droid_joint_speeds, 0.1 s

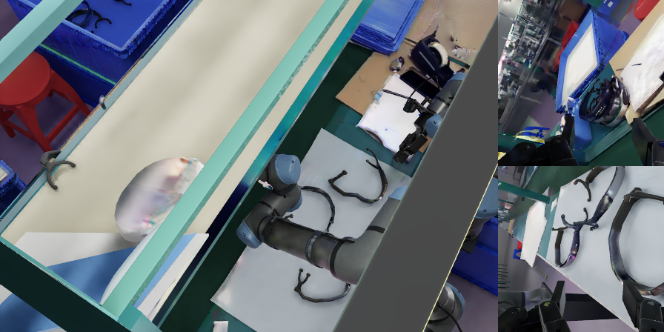R joints -118 -84 -144 -73 151 -53, 257 -274 151, 19 89 -42, 22 -45 -86, 54. L joints -97 -119 -102 19 115 51, 755 145 286, 88 33 -36, -14 -54 -83, 53. Camera 294 561 1555, 23 -36 -90, -85 -53 0

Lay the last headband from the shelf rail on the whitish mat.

[0.00, 0.00, 0.00, 0.00, 0.00, 0.00, 0.38, 0.26, -0.17, 0.32, 0.32, 0.21, 0.84, 0.40]
